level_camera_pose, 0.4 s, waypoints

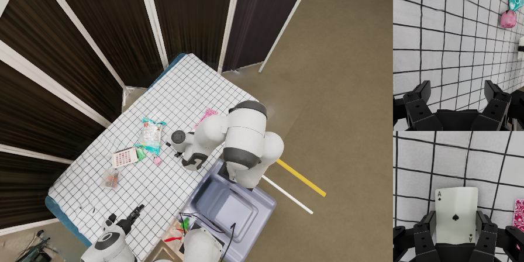R -88 1165 218, 0 100 0, 55 0 84, 52. L -313 1092 -133, 38 77 52, 45 -64 62, 71. Camera 1190, 0 96 28, 100 0 0
R478791305500600500555500584052 L422773217538577552545436562071

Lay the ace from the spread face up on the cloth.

R462788269500600500557500582042
